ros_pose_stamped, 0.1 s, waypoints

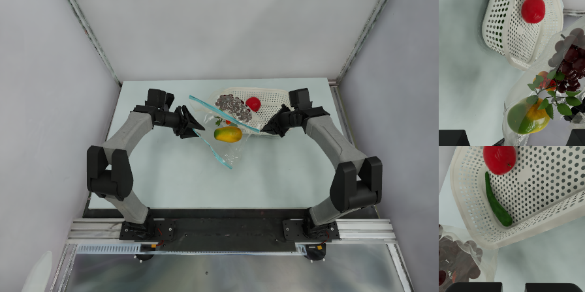R 342 -137 174, 45 48 -75, -48 -59 -65, 0. L 326 102 189, 22 -79 -57, 26 -52 81, 31. Camera -177 1 955, 50 3 -87, 0 -100 -3
right_pose: {position: {x: 0.3425, y: -0.1366, z: 0.1741}, orientation: {x: -0.880, y: 0.322, z: -0.139, w: 0.321}}
right_gripper: {position: 0.0000}
left_pose: {position: {x: 0.3262, y: 0.1020, z: 0.1886}, orientation: {x: 0.871, y: 0.168, z: 0.036, w: 0.460}}
left_gripper: {position: 0.0306}

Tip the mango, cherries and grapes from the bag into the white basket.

right_pose: {position: {x: 0.4343, y: -0.2058, z: 0.1626}, orientation: {x: -0.848, y: 0.254, z: -0.209, w: 0.415}}
left_pose: {position: {x: 0.3978, y: 0.0198, z: 0.2015}, orientation: {x: 0.882, y: 0.161, z: 0.156, w: 0.414}}
left_gripper: {position: 0.0000}
